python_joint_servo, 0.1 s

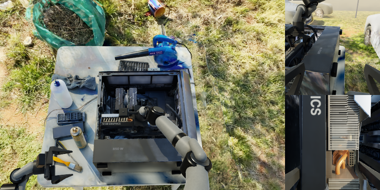R joints -49 15 -60 -58 2 18 -56, 530 -17 186, -1 38 -92, 100 3 0, 70. L joints 46 64 38 -122 57 -13 -85, 294 233 331, 15 -98 -9, -99 -15 0, 89. Camera 68 -47 1350, 47 -1 -88, 1 -100 1
right.servo_j([-0.856, 0.266, -1.046, -1.010, 0.030, 0.323, -0.970])
right.gripper.move(0.070)
left.servo_j([0.795, 1.111, 0.657, -2.122, 0.989, -0.224, -1.483])
left.gripper.move(0.089)

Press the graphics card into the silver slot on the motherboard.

right.servo_j([-0.845, 0.262, -1.043, -0.998, 0.021, 0.310, -0.966])
right.gripper.move(0.030)
left.gripper.move(0.090)
